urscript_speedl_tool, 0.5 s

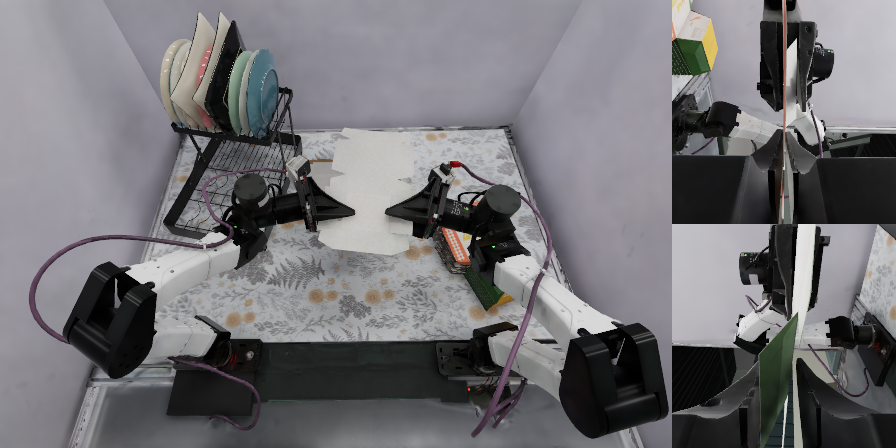R 95 553 356, -95 -3 32, -3 100 1, 23. L 13 563 370, 97 -1 22, -2 -100 4, 2. Camera 849, -2 86 52, 100 2 0

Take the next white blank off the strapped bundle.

speedl(in_tool([0.007, -0.002, 0.011, -0.05, 0.11, 0.00]), a=5) # right
rq_move(225) # right
speedl(in_tool([-0.009, -0.001, 0.006, 0.01, 0.08, 0.01]), a=5) # left
rq_move(255) # left
